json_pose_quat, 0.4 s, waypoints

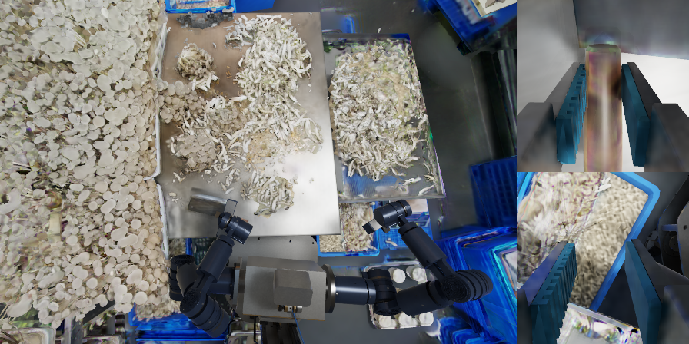R 257 -426 60, -24 -9 -97, -57 82 7, 26. L 241 255 51, 1 7 -100, 98 -20 -1, 18. Camera 290 123 1242, 15 1 -99, 8 -100 1
{"right": {"position": [0.257, -0.426, 0.060], "rotation": [0.131, 0.298, -0.945, 0.007], "gripper": 0.026}, "left": {"position": [0.241, 0.255, 0.051], "rotation": [0.026, -0.776, -0.630, -0.025], "gripper": 0.018}}

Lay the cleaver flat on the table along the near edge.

{"right": {"position": [0.256, -0.427, 0.058], "rotation": [0.134, 0.300, -0.944, 0.005], "gripper": 0.025}, "left": {"position": [0.242, 0.253, 0.058], "rotation": [0.028, -0.781, -0.623, -0.030], "gripper": 0.000}}
